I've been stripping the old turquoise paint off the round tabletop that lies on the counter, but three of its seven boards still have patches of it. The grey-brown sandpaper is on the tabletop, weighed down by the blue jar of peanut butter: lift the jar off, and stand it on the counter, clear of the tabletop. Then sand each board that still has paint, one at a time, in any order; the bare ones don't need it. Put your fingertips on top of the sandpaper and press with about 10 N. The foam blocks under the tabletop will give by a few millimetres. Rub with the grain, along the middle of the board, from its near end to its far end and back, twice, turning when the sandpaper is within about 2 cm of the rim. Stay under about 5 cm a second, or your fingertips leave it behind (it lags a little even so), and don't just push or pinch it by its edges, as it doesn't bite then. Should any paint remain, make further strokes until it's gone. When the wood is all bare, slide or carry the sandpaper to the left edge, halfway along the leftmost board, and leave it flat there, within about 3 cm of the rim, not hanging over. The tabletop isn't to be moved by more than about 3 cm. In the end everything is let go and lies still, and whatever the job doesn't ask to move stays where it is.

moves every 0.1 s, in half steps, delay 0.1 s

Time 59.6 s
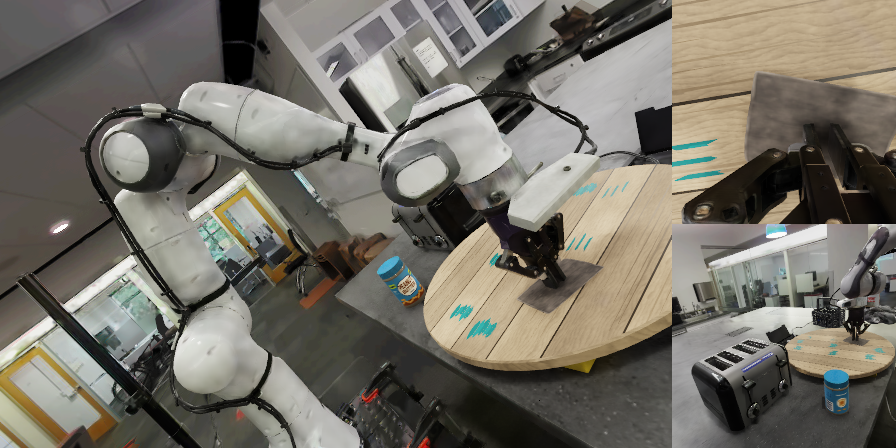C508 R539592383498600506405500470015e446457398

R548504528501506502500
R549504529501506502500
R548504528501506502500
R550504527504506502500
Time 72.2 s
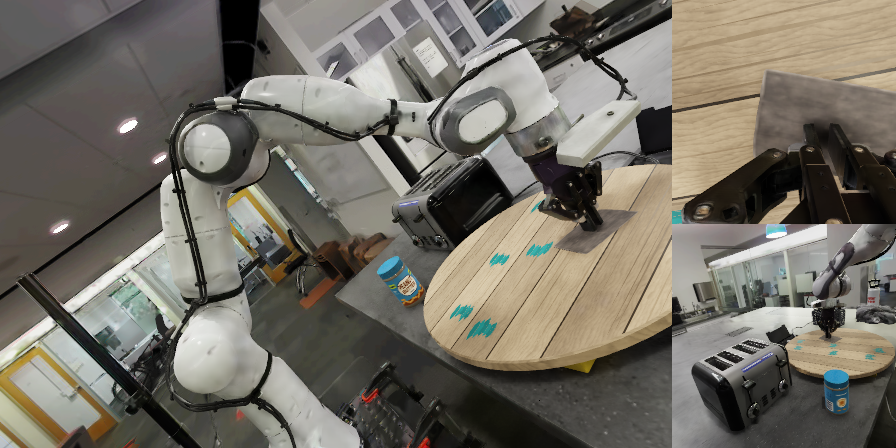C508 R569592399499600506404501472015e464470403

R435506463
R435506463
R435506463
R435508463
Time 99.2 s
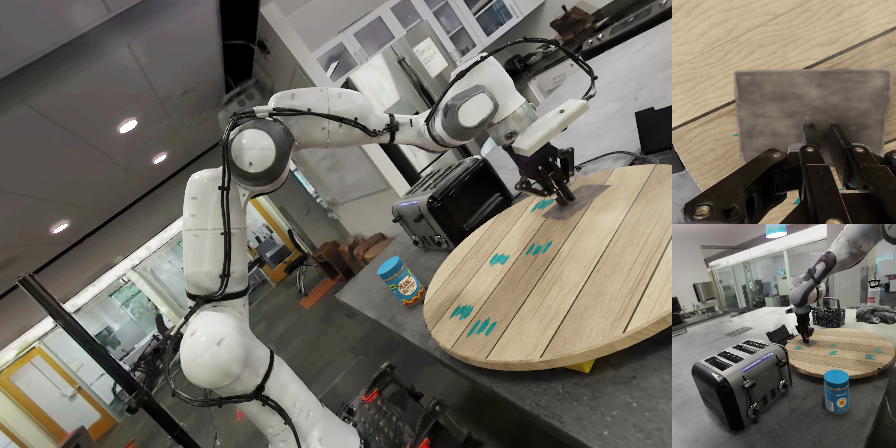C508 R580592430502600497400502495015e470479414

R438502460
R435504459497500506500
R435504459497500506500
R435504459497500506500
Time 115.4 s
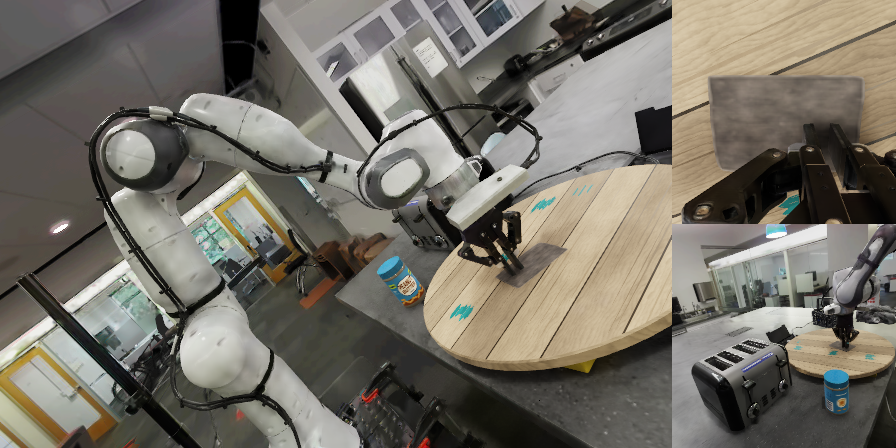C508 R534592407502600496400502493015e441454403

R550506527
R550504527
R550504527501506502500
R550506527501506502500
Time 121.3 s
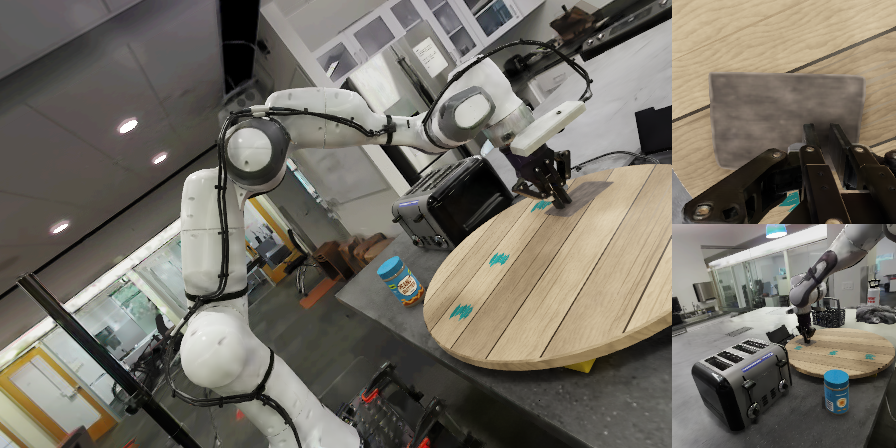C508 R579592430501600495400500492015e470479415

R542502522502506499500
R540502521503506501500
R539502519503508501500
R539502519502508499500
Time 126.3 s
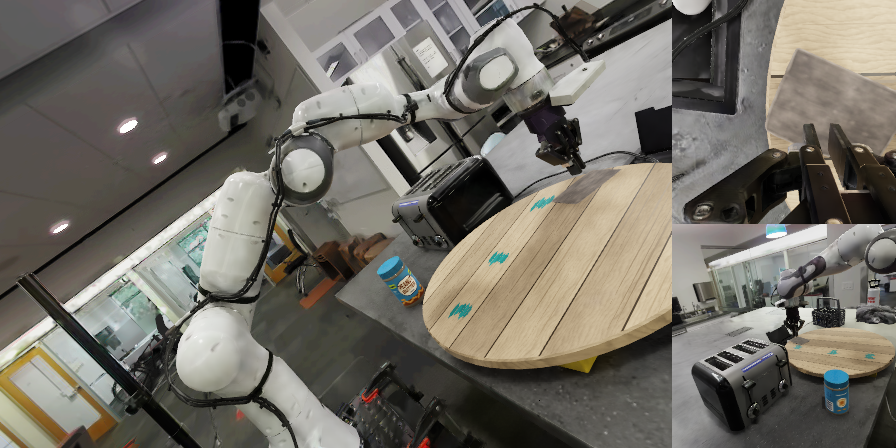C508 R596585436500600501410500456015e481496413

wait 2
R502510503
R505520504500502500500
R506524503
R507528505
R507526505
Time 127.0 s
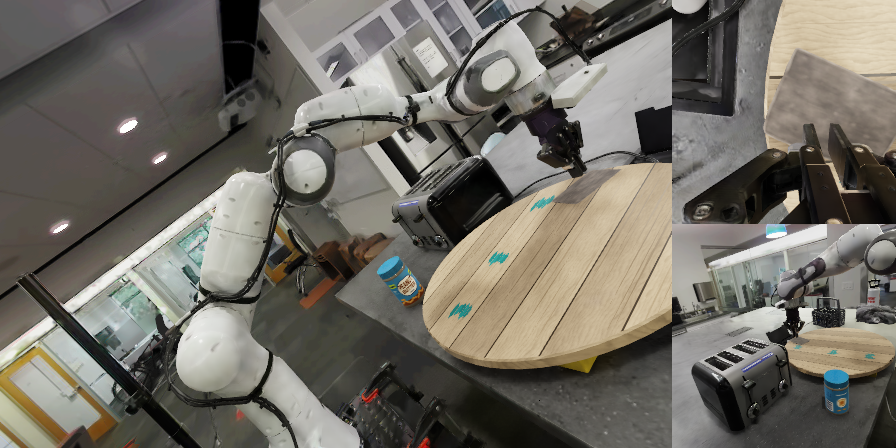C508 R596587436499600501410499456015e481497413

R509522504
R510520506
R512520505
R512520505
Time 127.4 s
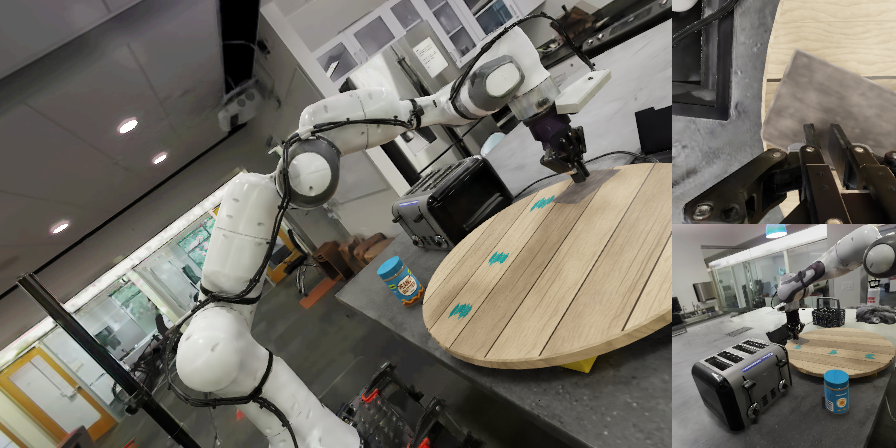C508 R596590436498600500410498456015e482499414

R512516505
R512512505501504495500
R510506506501504495500
R509506504
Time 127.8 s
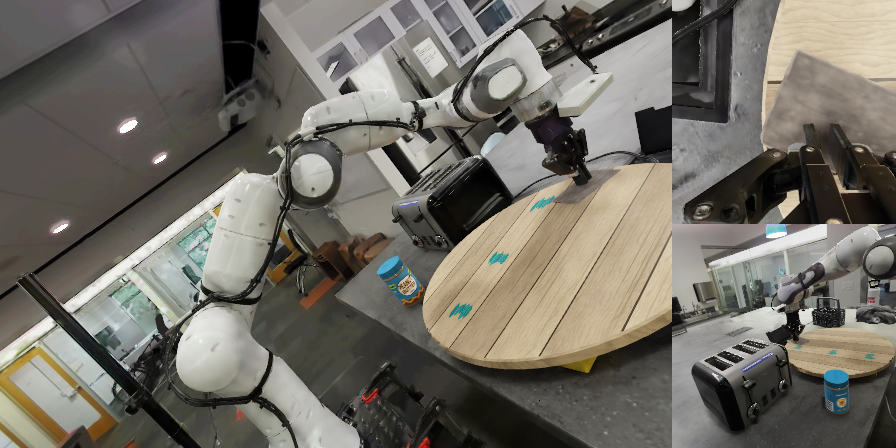C508 R596591436498600500410499456015e482500414

R507508505
R506508503
R505508504
R502506503
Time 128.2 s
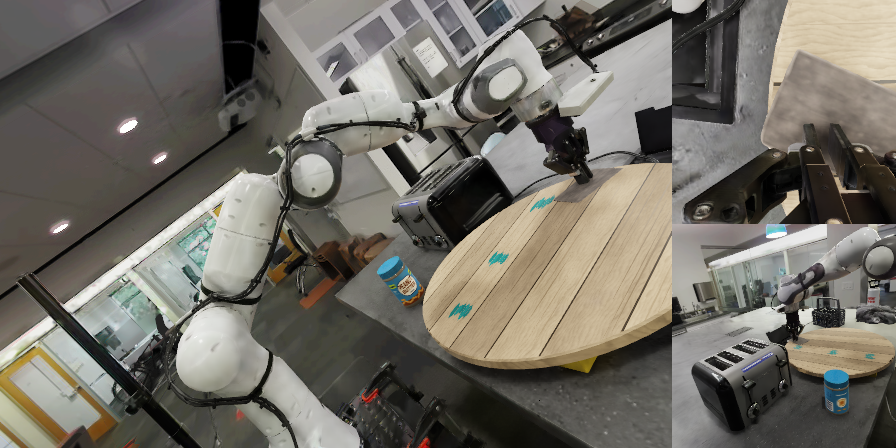C508 R597591436499600501410500456015e482500414

R499506503
R497506502
R497504502
R497504502
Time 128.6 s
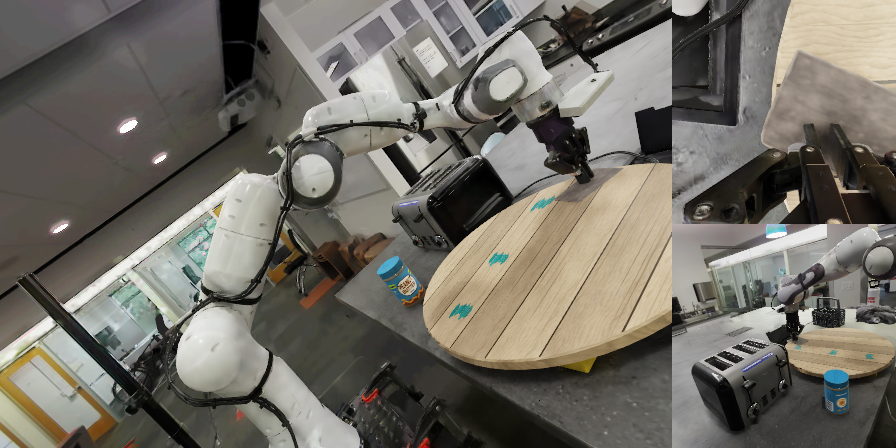C508 R598592436500600501410501457015e482500414

R497504502
R497504502
R497502502
R497502502
R497502502
R497502502
R480502493497498499500
R462502482493498500500
R451502475490498499500
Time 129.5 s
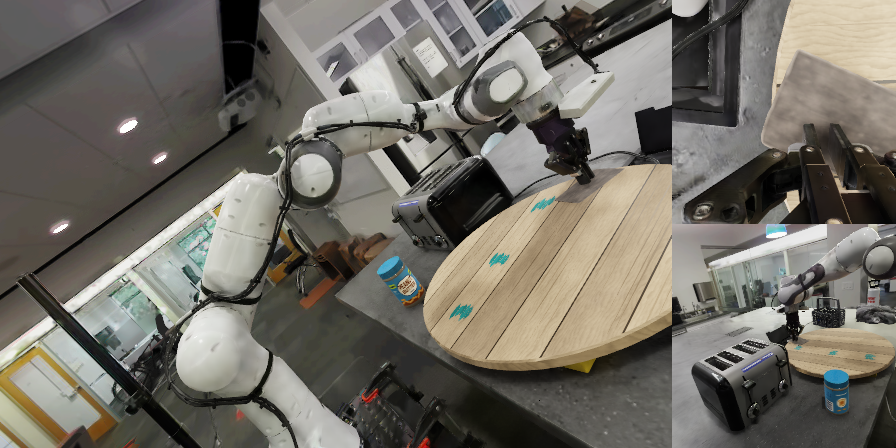C508 R598592436501600501410502457015e482499414

R439502470486498499500
R434502466488498503500
R428504463489498504500
R428504458491498508500
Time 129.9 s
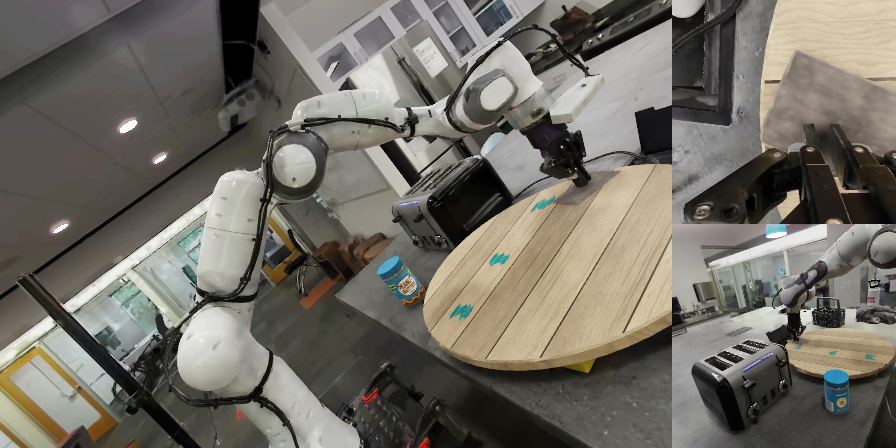C508 R595592436506600499410505457015e478492414

R428504456491498508500
R431504456491498508500
R436504456491498508500
R438504457492498507500
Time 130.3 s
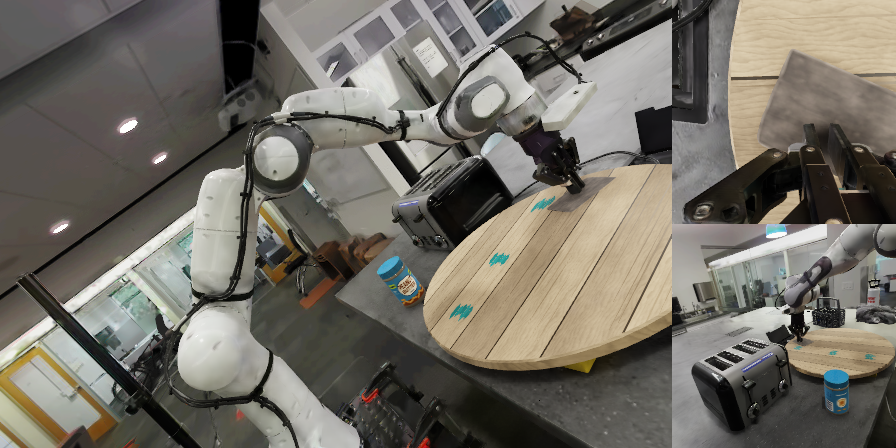C508 R589592433505600498410504457015e475486413

R441504458492496507500
R441504458492496507500
R441504458492496507500
R441504458493494508500
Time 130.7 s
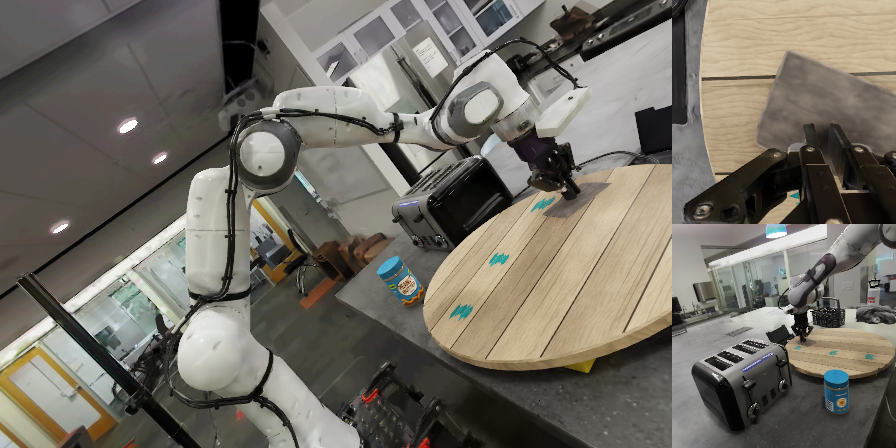C508 R585592431505600498410504457015e472481412

R443504457493494508500
R444504458493494508500
R444504458492494507500
R446504457494492506500
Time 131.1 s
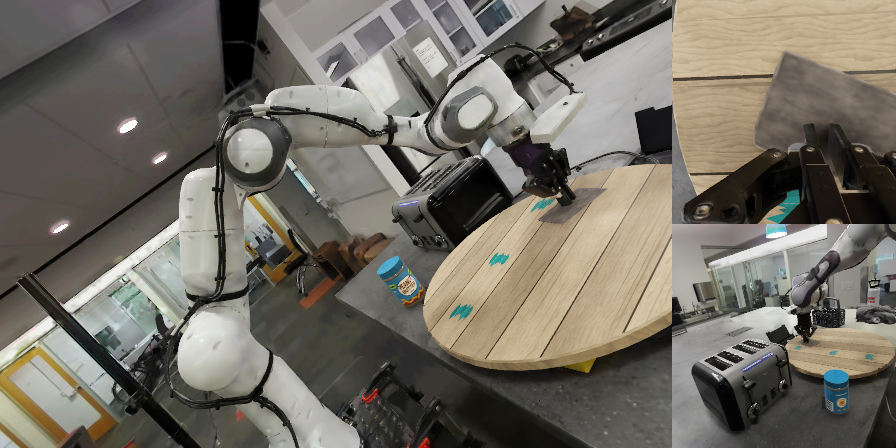C508 R580592429505600498409503458015e469477412

R446504457494492506500
R446504457495492507500
R445504456493492508500
R446504457495490507500
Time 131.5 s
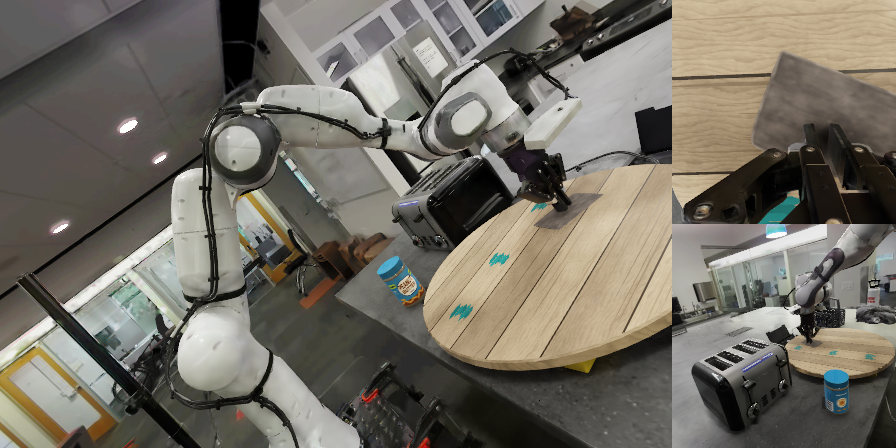C508 R576592427505600497409504458015e467474411

R446504457494490506500
R446504457494490506500
R446504457495490507500
R447504456495492507500
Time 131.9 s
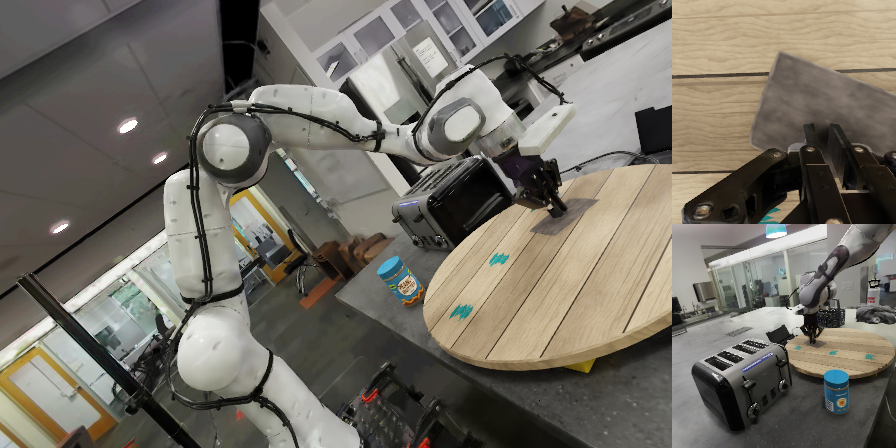C508 R571592424505600497410503457015e464471410

R447504456495492507500
R447504456495492507500
R448504458494490506500
R448504458494490506500
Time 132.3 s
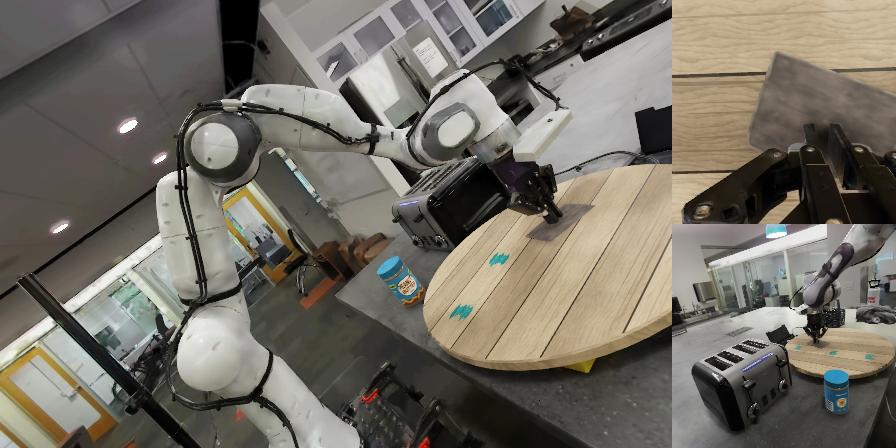C508 R567592422505600497410503457015e461468409

R448504458494492506500
R448504458495492507500
R447506456495492507500
R448506458495492507500
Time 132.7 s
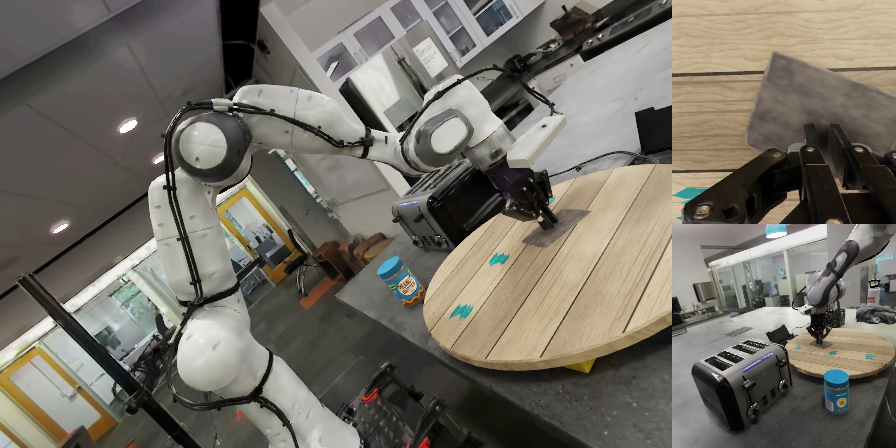C508 R562592420505600497410503457015e458466408

R448506458495492507500
R448506458495492507500
R447504456495492507500
R447506456495492507500
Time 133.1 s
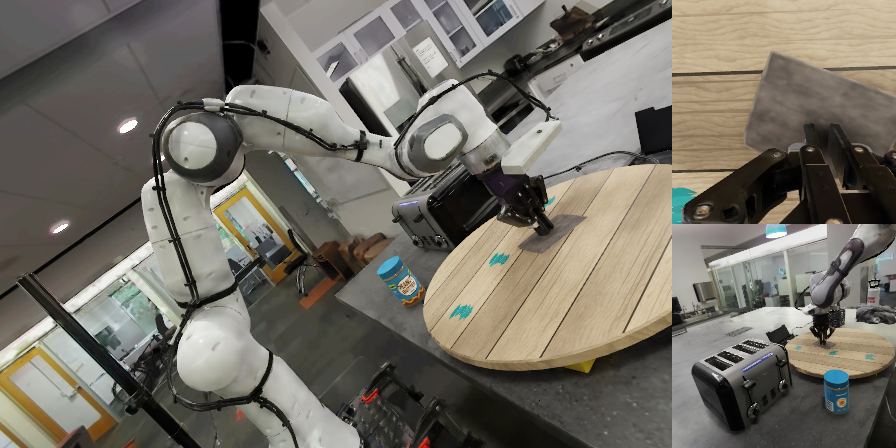C508 R558592418505600497410503457015e456464407

R447506456495490507500
R450506457497490506500
R450506457497492506500
R450506457495492507500
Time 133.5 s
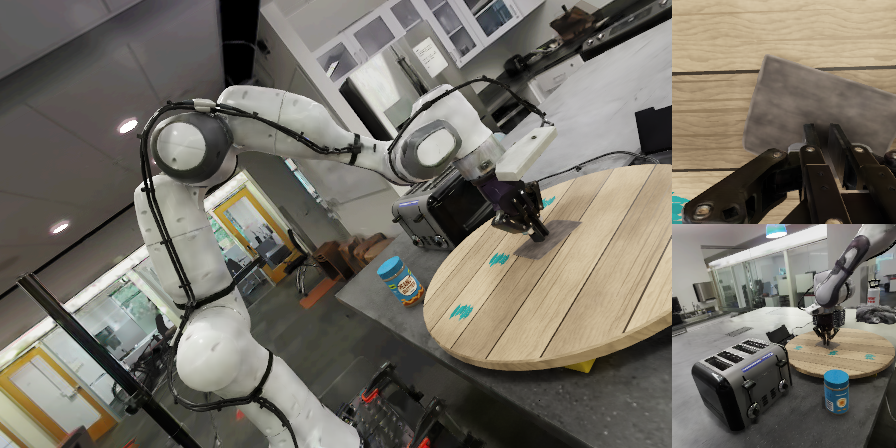C508 R554592416505600497410503457015e453462406

R448506458495492507500
R448506458494492506500
R451506459494492506500
R458506462497492506500
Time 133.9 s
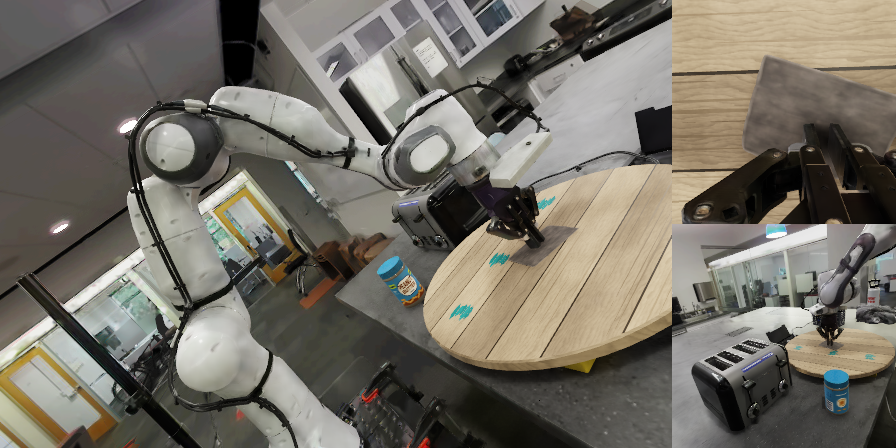C508 R550592414505600497410503457015e451460405

R470506469497492506500
R483506475497492506500
R494506481497492506500
R500506484497492506500
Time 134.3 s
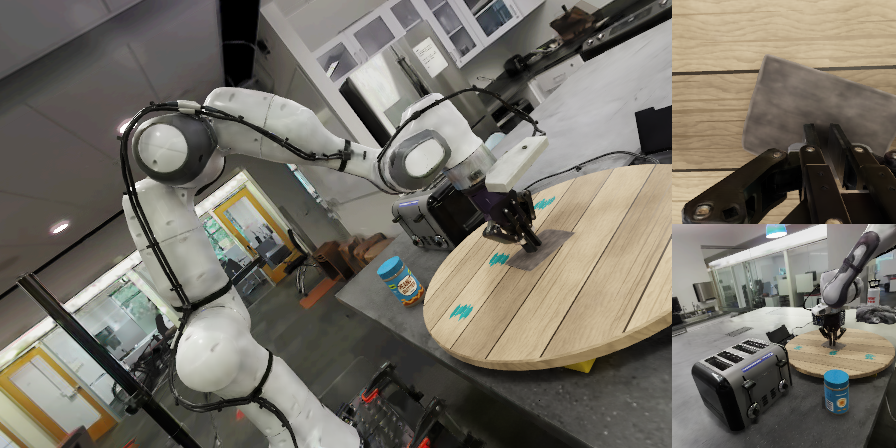C508 R548592412505600497410503457015e449459404

R500506484497492506500
R500506484497492506500
R500506484497492506500
R500506484497492506500
R500506484497492506500
R500506484497492506500
R500506484497492506500
R500506484497492506500
R500506484497492506500
R500506484497492506500
R500506484497492506500
R500506484497492506500
R500506484497494506500
R500506484497494506500
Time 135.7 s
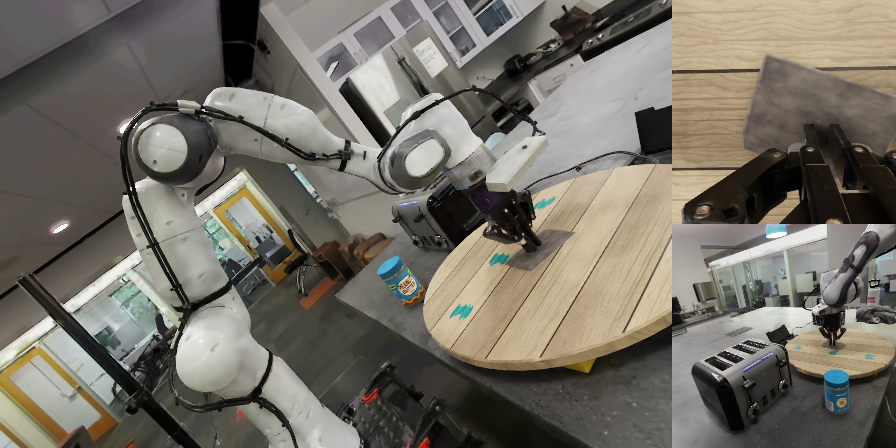C508 R548592412505600497410503456015e449459404

R487506477495496507500
R476508470496496509500
R464508465494498510500
R454508460495498512500
R447508456495498512500
R442508455495498512500
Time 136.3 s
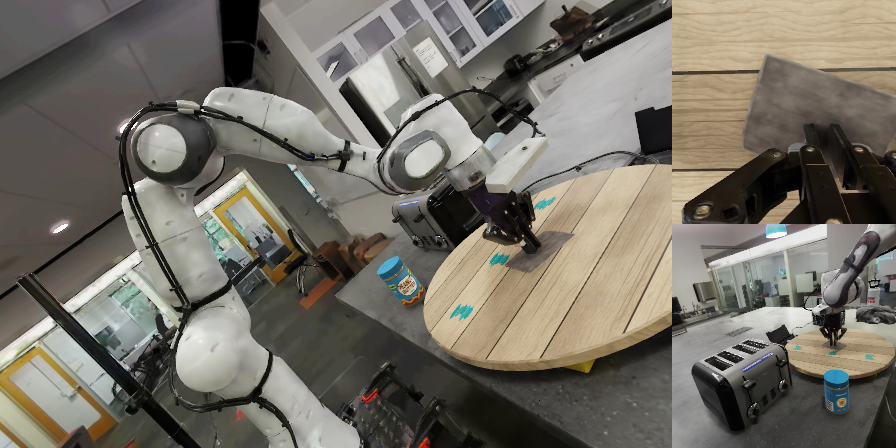C508 R547592412504600497410502456015e449459404

R439508454494498510500
R440508456496498509500
R441508458496498509500
R442508459495498507500
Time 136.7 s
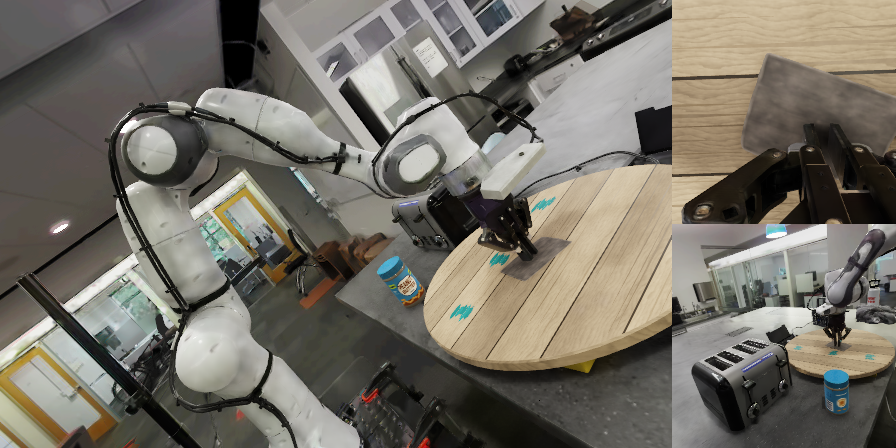C508 R543592409503600496410501457015e446457403

R442508459495498507500
R443508461497498506500
R443508461497498506500
R445508460497498506500
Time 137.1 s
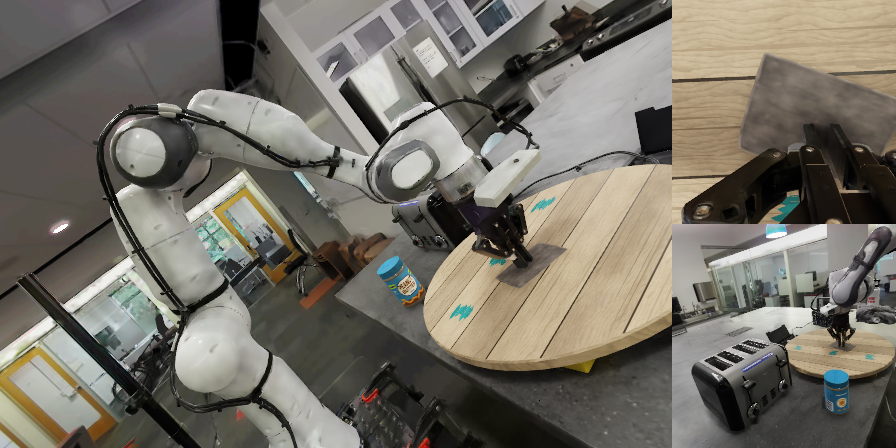C508 R538592406502600496409500458015e443455402

R446508462497498506500
R446508462497498506500
R444508463497498506500
R444508463497498506500
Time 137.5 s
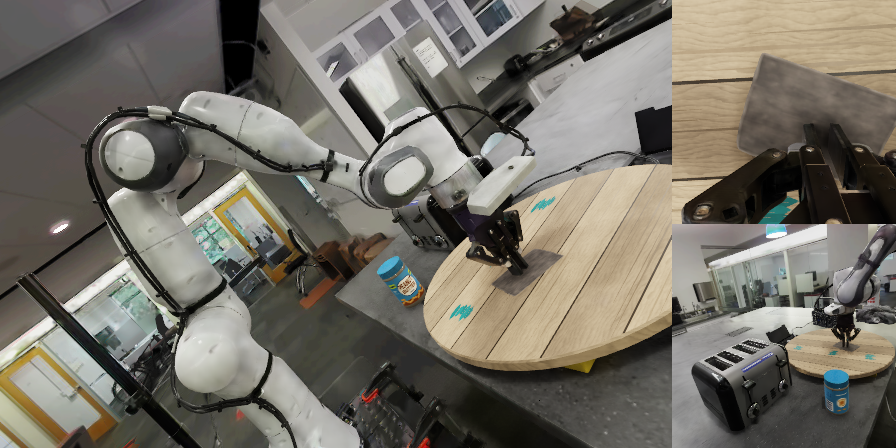C508 R533592403502600496409500459015e440454401

R444508463497498506500
R444508463496498505500
R444508463497498506500
R445508465497500506500
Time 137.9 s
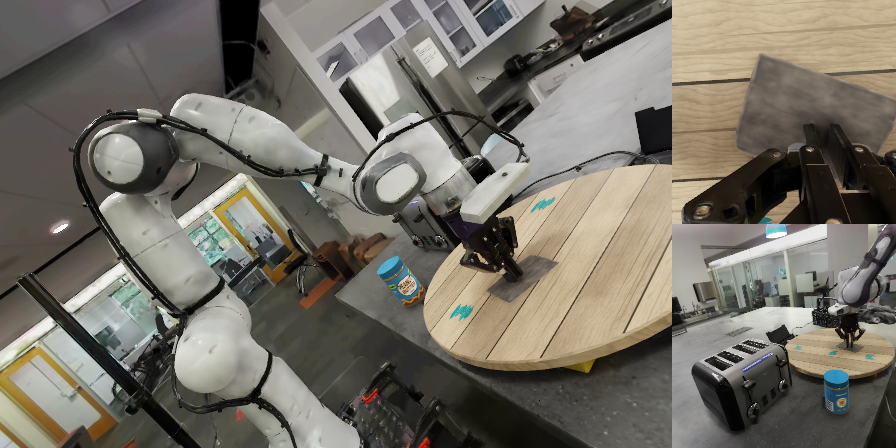C508 R530592401502600496409500460015e437453400

R445508465497500506500
R447508464497500506500
R445508465497500506500
R444508463497500506500
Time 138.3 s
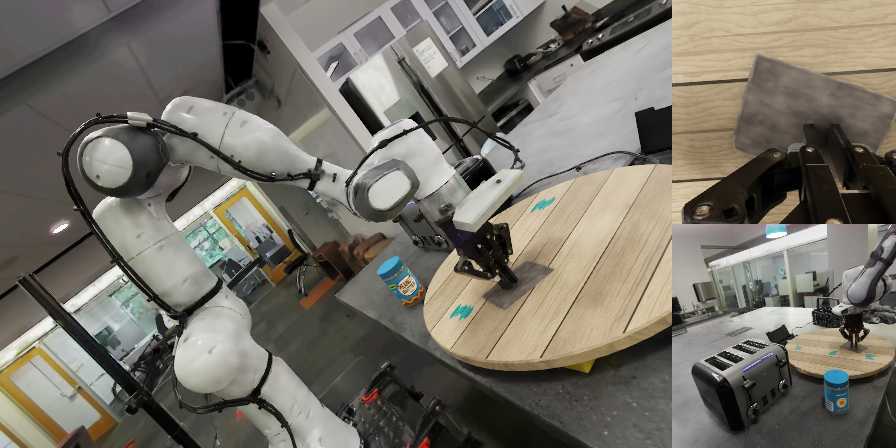C508 R526592399502600496408500460015e434452399

R444508463497500506500
R444508463496500505500
R445508465
R445508465
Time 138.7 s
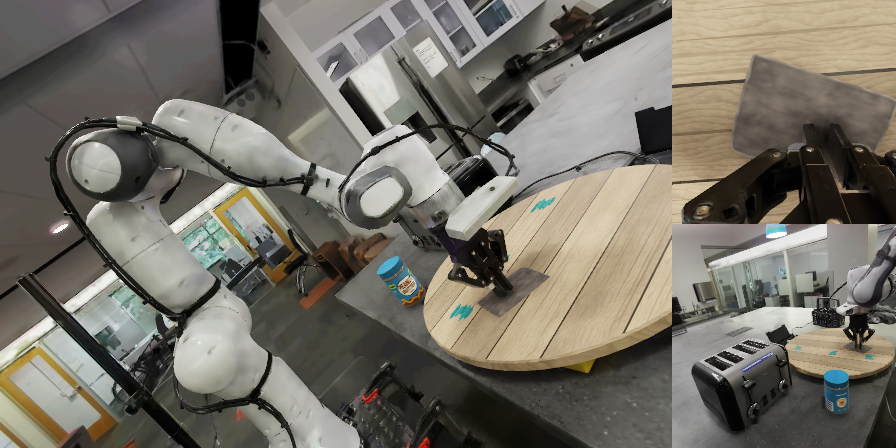C508 R521592397502600495408500461015e431451398

R445508465499500505500
R445508465499500505500
R445508465497500506500
R445508465497498506500
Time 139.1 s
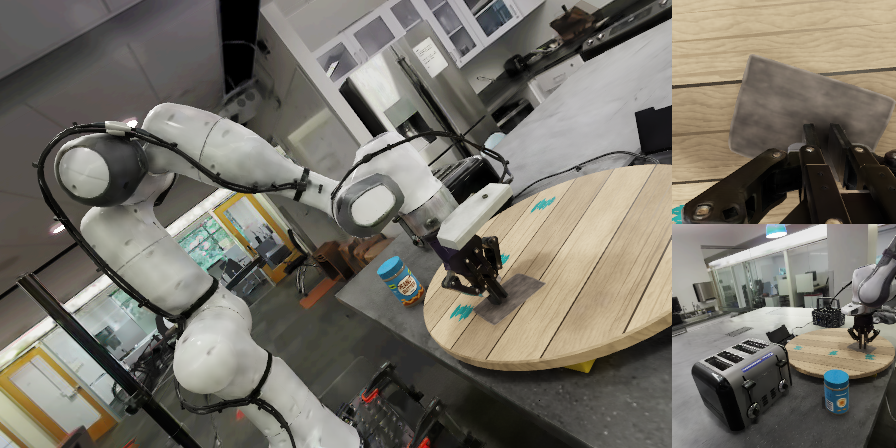C508 R517592395503600496408501462015e428450397

R446508466497498506500
R445508465497498506500
R443508466497498506500
R443508466499498505500
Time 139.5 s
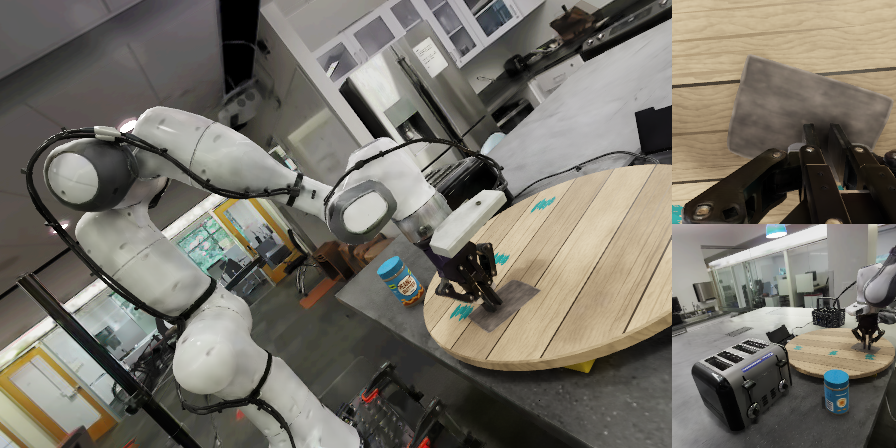C508 R513592393503600495408501461015e425449396

R443508466500498507500
R445508465500498507500
R445508465497498506500
R445508465497496506500
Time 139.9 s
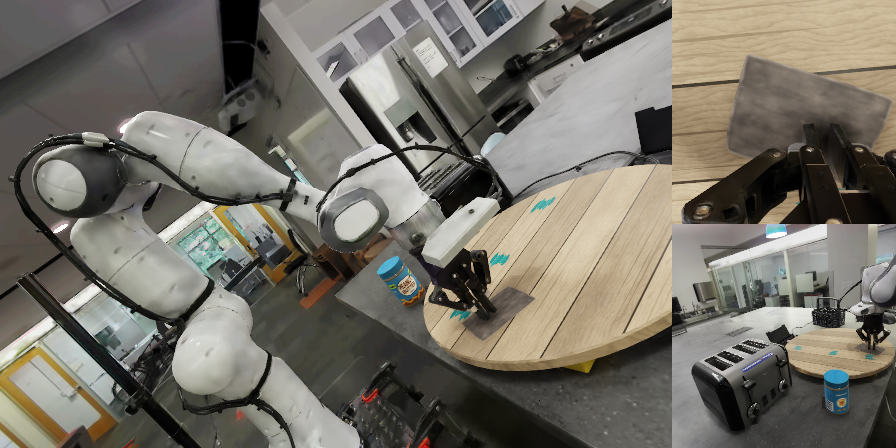C508 R509592390503600495407501462015e421448394

R443508466497496506500
R443508466499498505500
R453508470500498507500
R455508470500498507500
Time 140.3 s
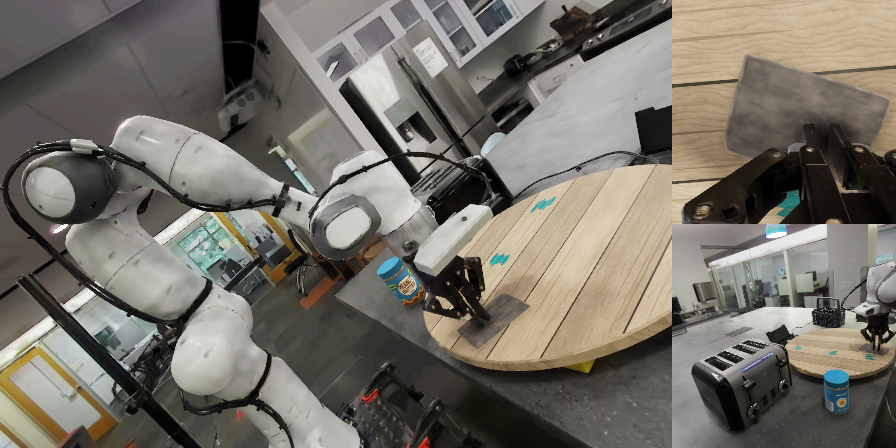C508 R505592388503600495407501462015e418448394

R456510472498496508500
R458510471497496506500
R465508476497496506500
R475508480499498505500
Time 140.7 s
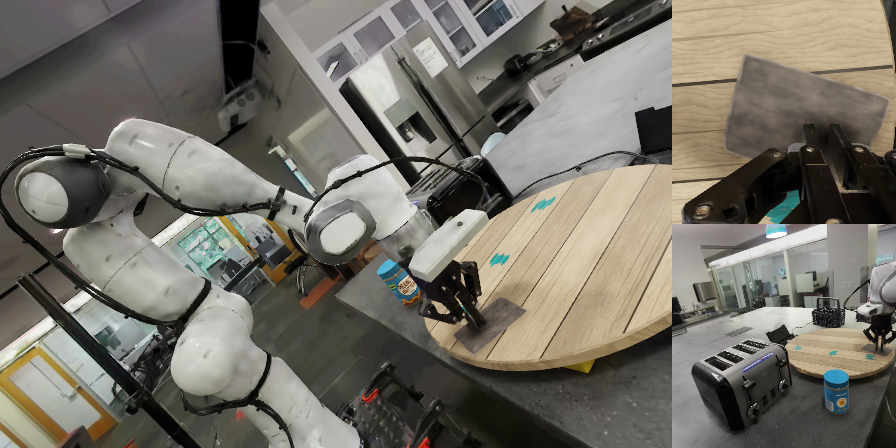C508 R503593387503600495408501462015e416448393

R484508484500498507500
R485510486500498507500
R485510486500498507500
R485510486500498507500
R485510486500498507500
R485510486500498507500
R485510486500498507500
R485510486500498507500
R485510486500498507500
R485510486500498507500
R485510486500498507500
R485510486500498507500
R485510486500498507500
R485510486500498507500
R481508499500498507500
R477506516500498507500
R475506528500498507500
R472504539500498507500
R470504547500498507500
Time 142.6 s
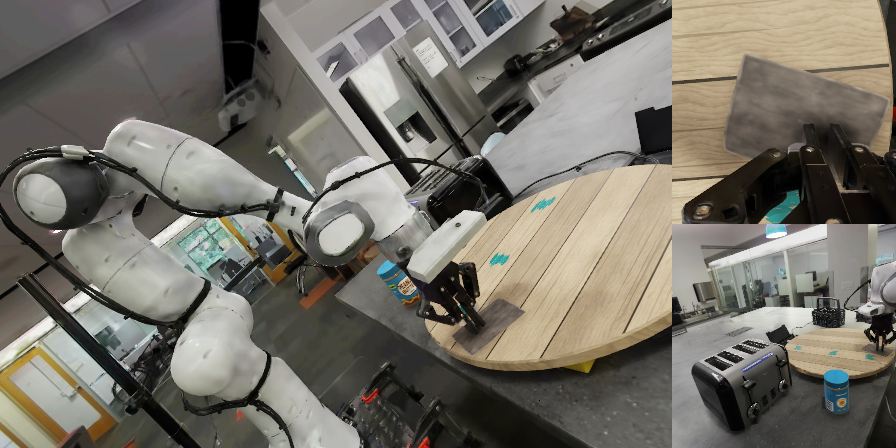C508 R502593388503600495408501461015e415448393

R470504552500500507500
R472504551500502507500
R473504550501502506500
R472504548501502506500
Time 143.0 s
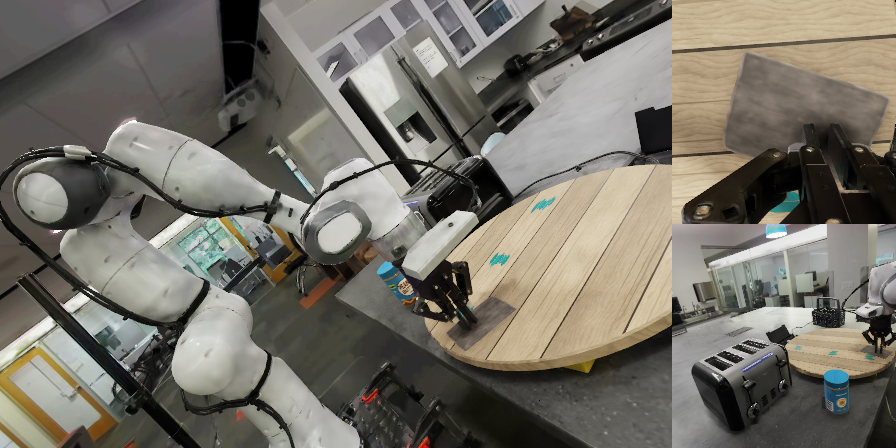C508 R500593393503600495408500460015e414448394

R475504549
R473504550
R474504552500502507500
R473504550499502505500
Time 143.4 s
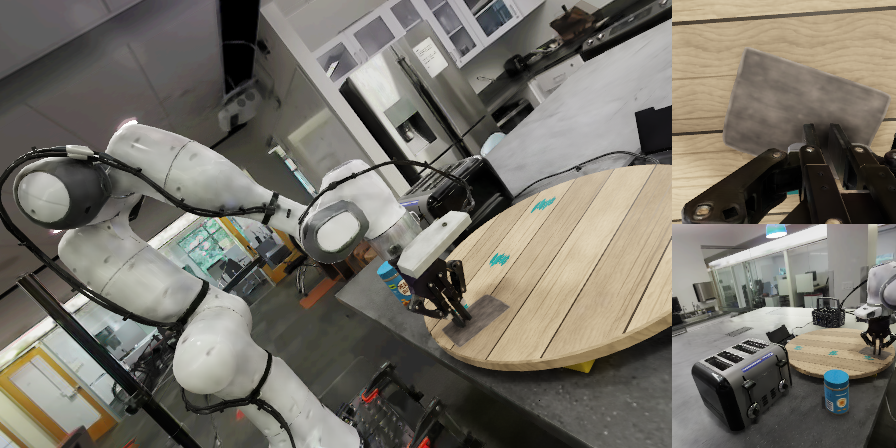C508 R499593397503600495408500460015e413448394

R475504549
R475504549
R475504549
R476504546501500506500
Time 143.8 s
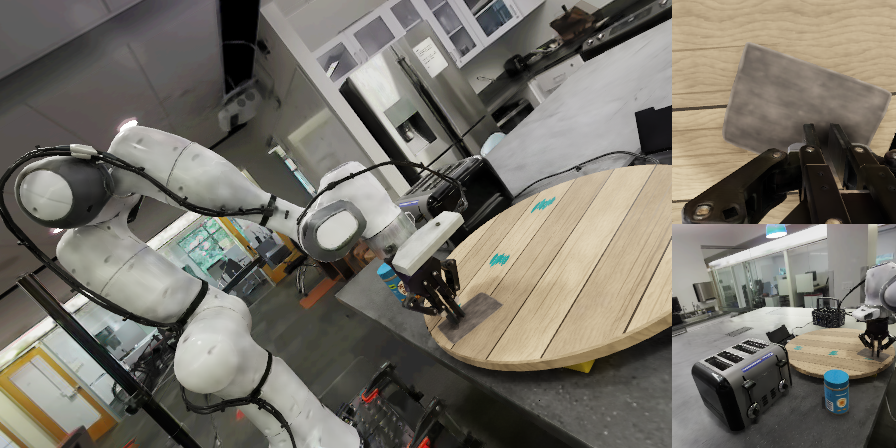C508 R498593402503600495408500461015e412447395

R477504543501500506500
R479504540501502506500
R478502538501502506500
R478502538499502505500
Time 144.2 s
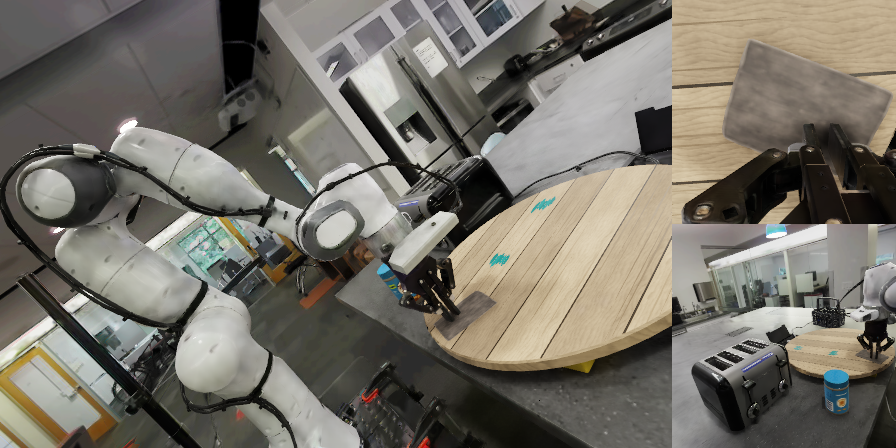C508 R497593406503600495408500460015e412447395

R478502538499502505500
R480502534499502505500
R483502526499502505500
R484502521500502507500
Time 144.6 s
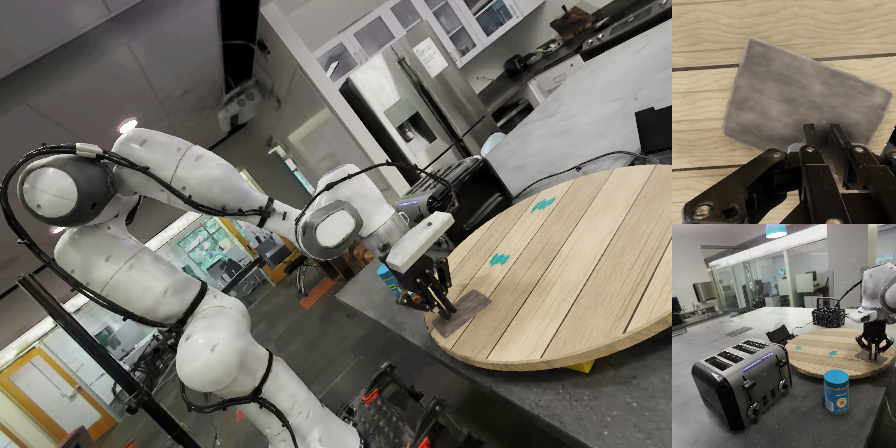C508 R496593409503600495408500460015e412447396

R485502518500502507500
R484502516500502507500
R484502516500502507500
R484502516500502507500
R484502516500502507500
R484502516500502507500
R484502516500502507500
R484502516500502507500
R484502516500502507500
R484502516500502507500
R484502516500502507500
R497502523501502506500
R510502526503502505500
R520500530503500505500
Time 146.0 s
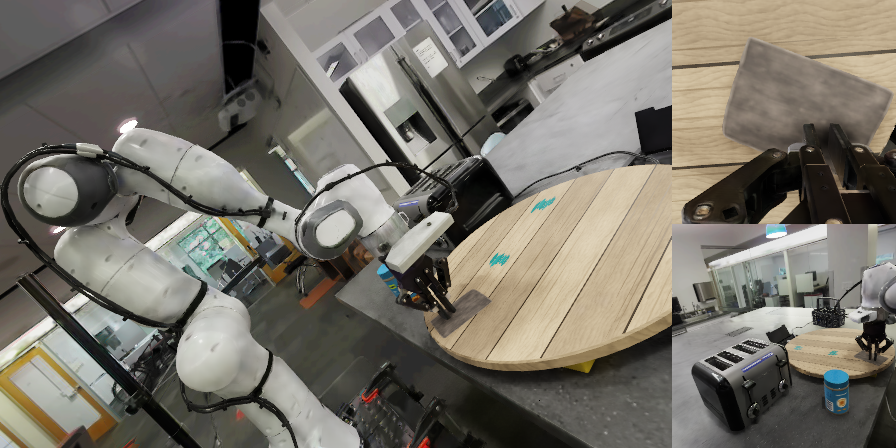C508 R496593409503600495408501461015e412447396

R531500530505500504500
R540500530
R548502528
R553502525
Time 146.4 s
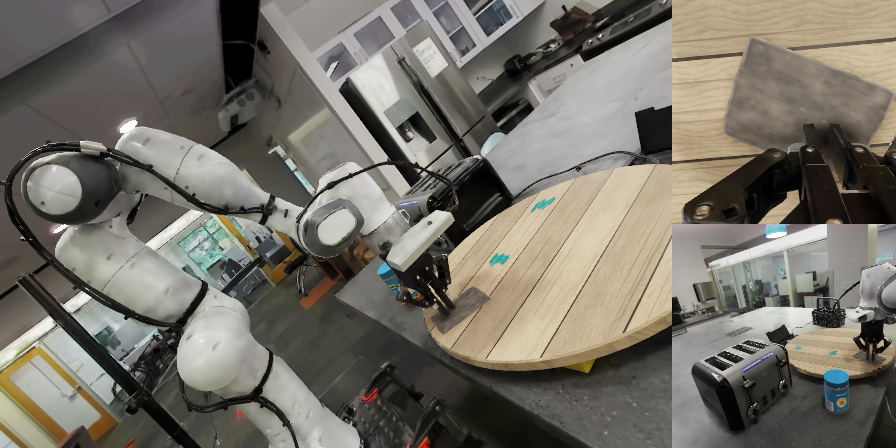C508 R498592412502600497407501463015e413448396

R557500523
R559500522
R559500519
R559500519
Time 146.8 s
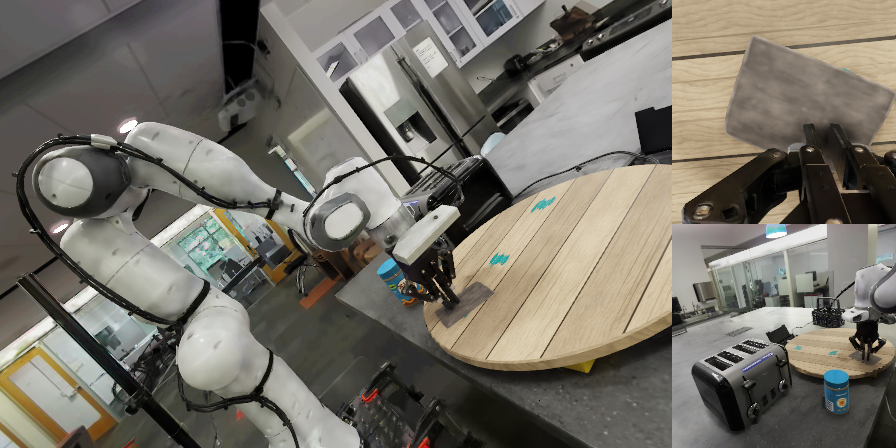C508 R501593414502600497407501463015e417448397

R561500518
R561500518
R561500518
R562500520
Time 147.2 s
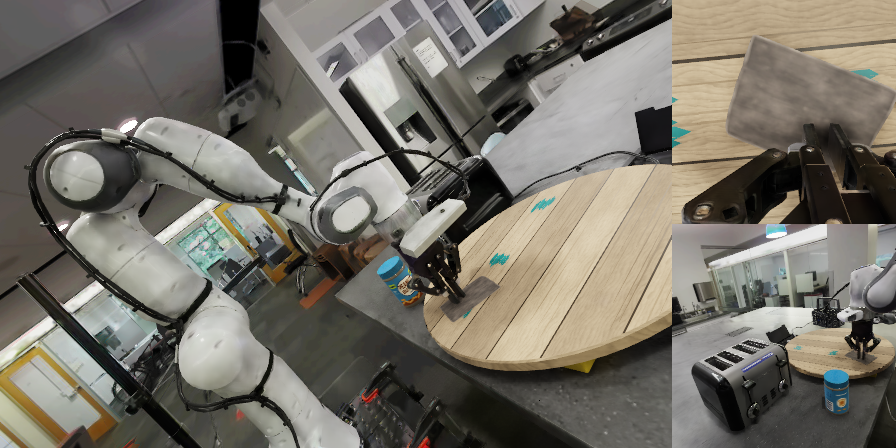C508 R506592416502600498407501463015e421448399

R560500521
R560500521
R559500522
R560500523
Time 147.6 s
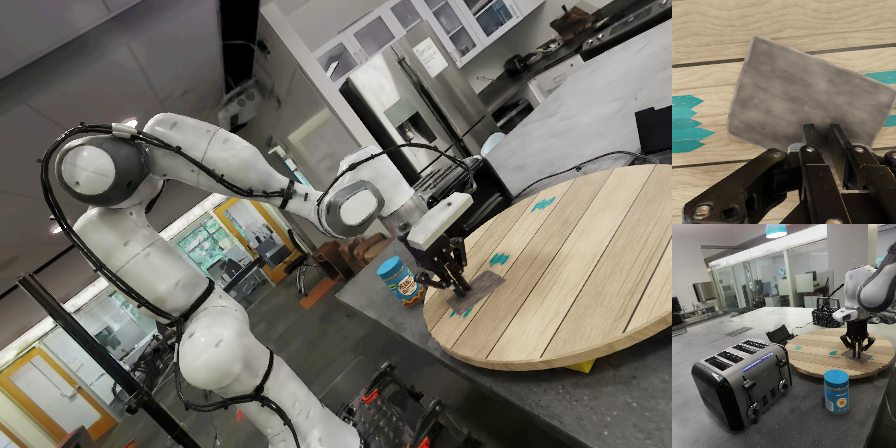C508 R510592417502600498407501463015e424449400

R560500523
R558500524
R558500524
R557502527
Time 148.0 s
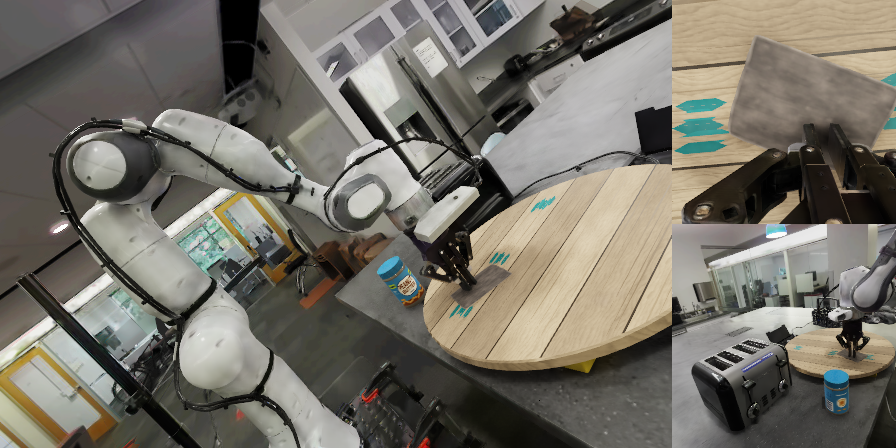C508 R514592419502600497407501463015e427450401

R557500527
R557502527
R557500527
R557500527
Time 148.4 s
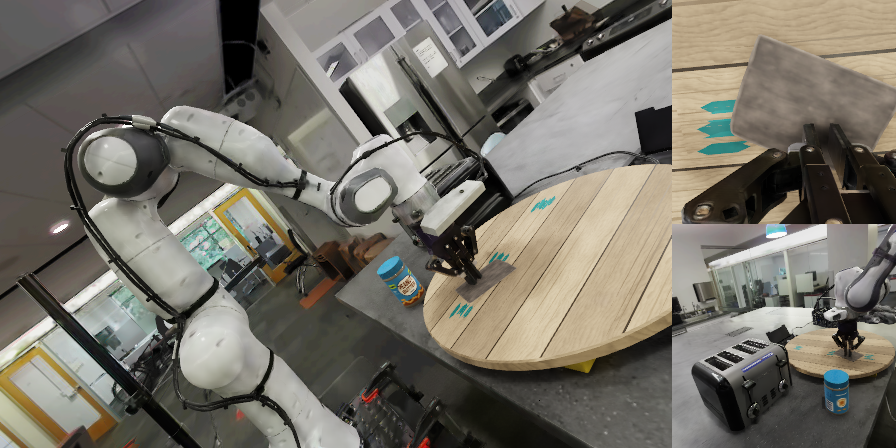C508 R518592421502600497407501462015e430451402

R557500527
R555502528
R555502528
R555500528
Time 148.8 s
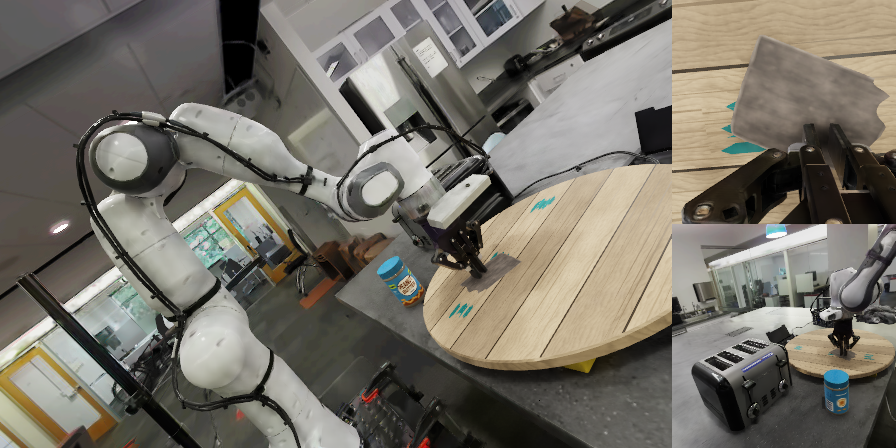C508 R522592423502600497407501462015e434452403

R556500530
R556500530
R556502530
R556502530
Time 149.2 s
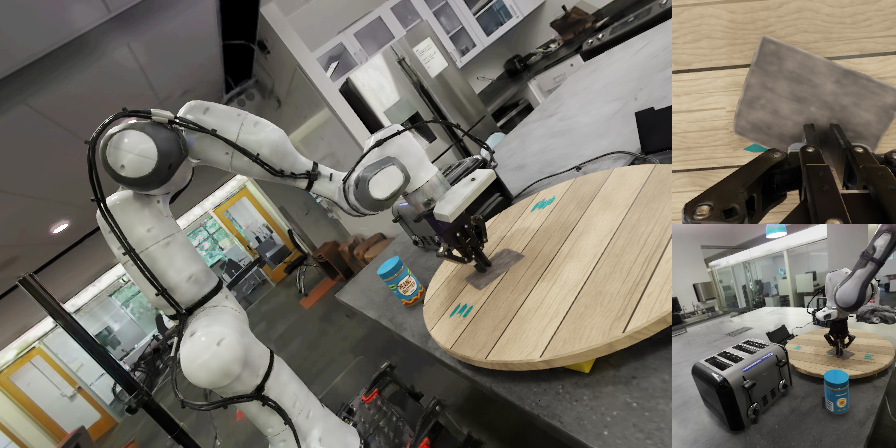C508 R526592425502600497408501462015e436453404

R556502530
R555502528
R553502527
R549502525
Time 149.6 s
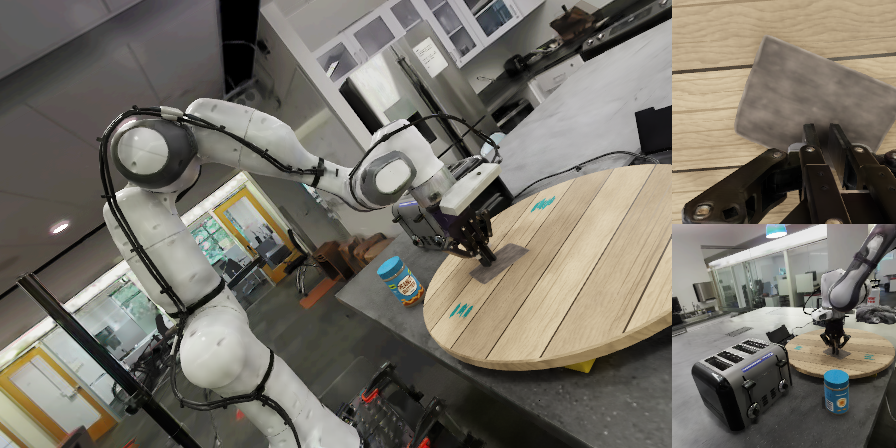C508 R531592427502600497408500461015e440454406

R547500526
R546500524
R544500525
R541502523
